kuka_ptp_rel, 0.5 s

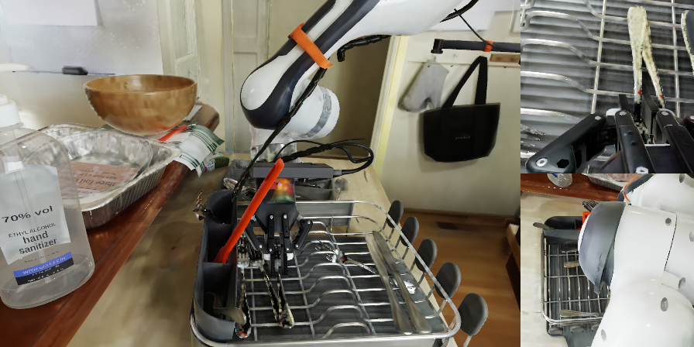R joints 8 38 -4 -105 43 118 31, 546 169 60, -29 55 -78, 84 54 6, 20. Camera 405 600 472, 35 -82 -45, -92 -40 3

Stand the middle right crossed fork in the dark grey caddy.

PTP_REL {A1 -0.06, A2 0.11, A3 0.08, A4 0.14, A5 -0.05, A6 0.07, A7 0.01}
GRIP(20.0)
